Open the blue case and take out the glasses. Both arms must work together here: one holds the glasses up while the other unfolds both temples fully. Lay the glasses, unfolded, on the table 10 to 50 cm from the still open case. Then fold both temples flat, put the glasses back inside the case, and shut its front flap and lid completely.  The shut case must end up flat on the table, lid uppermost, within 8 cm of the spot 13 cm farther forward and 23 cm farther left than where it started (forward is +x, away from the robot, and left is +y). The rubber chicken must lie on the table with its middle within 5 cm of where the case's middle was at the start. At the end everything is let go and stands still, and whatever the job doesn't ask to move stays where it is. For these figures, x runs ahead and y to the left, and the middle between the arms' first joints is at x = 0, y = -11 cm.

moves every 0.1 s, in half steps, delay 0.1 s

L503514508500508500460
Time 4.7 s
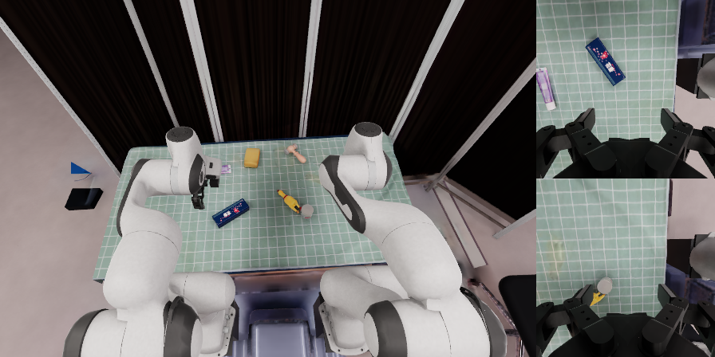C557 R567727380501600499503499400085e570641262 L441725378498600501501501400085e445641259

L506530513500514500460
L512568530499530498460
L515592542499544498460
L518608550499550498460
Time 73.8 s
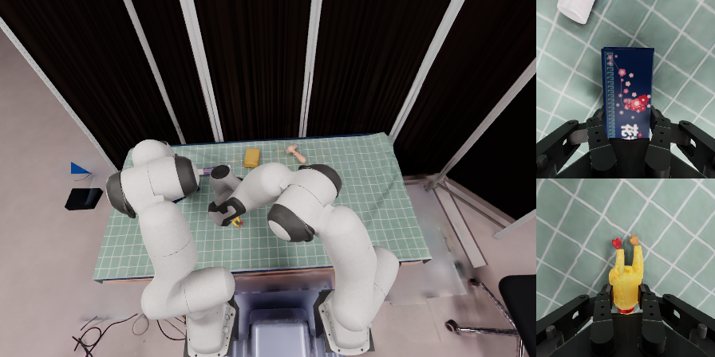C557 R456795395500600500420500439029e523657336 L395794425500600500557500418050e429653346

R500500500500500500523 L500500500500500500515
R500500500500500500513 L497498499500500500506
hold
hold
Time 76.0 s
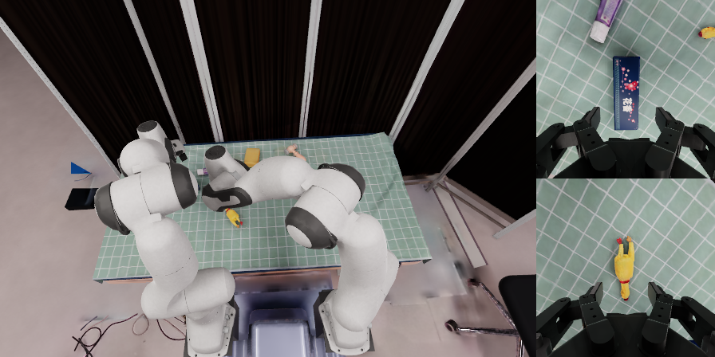C557 R456768395500600499421499439060e534646327 L395767425501600500557499418072e432642331

hold
hold
hold
hold
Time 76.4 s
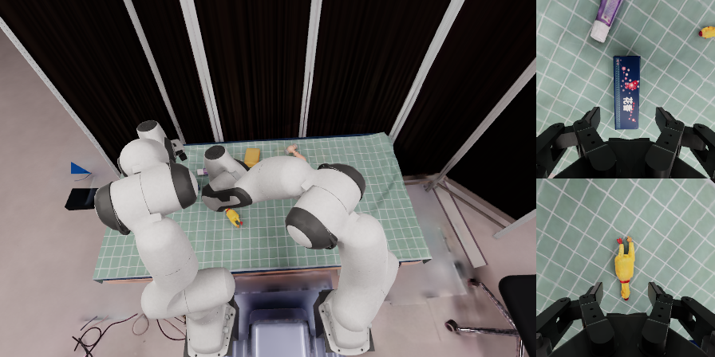C557 R456767395500600500420500439060e534646327 L395766425501600500557499418072e432642331

hold
hold
hold
hold
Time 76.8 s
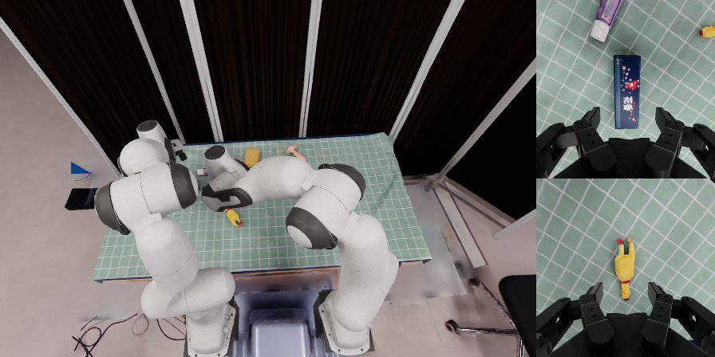C557 R456767395500600500420500439060e534646327 L395766425500600500557500418072e432642331

hold
hold
hold
hold
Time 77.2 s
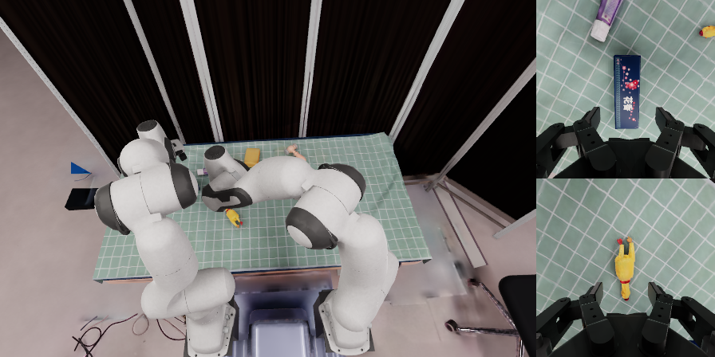C557 R456767395500600500420500439060e534646327 L395766425500600500557500418072e432642331

hold
hold
hold
hold
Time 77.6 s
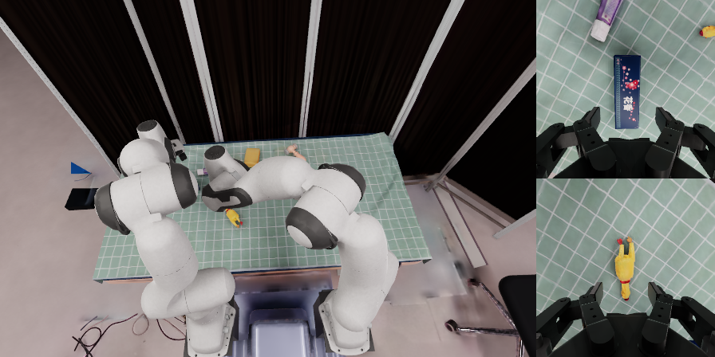C557 R456767395500600500420500439060e534646327 L394766425500600500557500418072e432642331

done
